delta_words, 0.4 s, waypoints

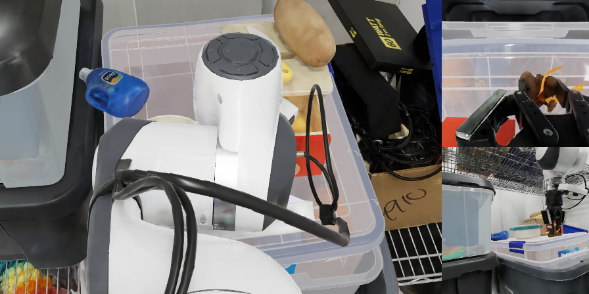R 13 734 449, -2 99 11, -99 0 -14, 44. Camera 1009, 0 79 61, 100 0 0

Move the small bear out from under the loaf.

R left 1 up 1 tipaway 0 open 19
